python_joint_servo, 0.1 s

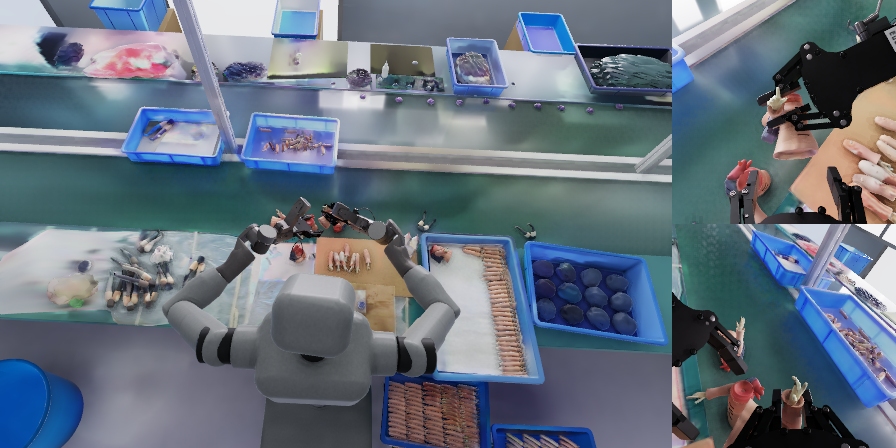R joints 41 31 -53 -78 19 4 26, 574 7 125, 53 78 -34, 84 -41 36, 18. L joints -34 40 48 -102 -46 41 -6, 514 47 103, 54 -61 -58, -75 -67 1, 69. Camera -167 -36 1328, 49 0 -87, 5 -100 2
right.servo_j([0.717, 0.546, -0.931, -1.362, 0.327, 0.072, 0.449])
right.gripper.move(0.018)
left.servo_j([-0.589, 0.700, 0.841, -1.780, -0.811, 0.720, -0.110])
left.gripper.move(0.069)

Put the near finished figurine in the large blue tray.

right.servo_j([0.680, 0.645, -0.884, -1.500, 0.365, 0.148, 0.417])
right.gripper.move(0.000)
left.servo_j([-0.545, 0.804, 0.779, -1.897, -0.866, 0.749, -0.101])
left.gripper.move(0.070)
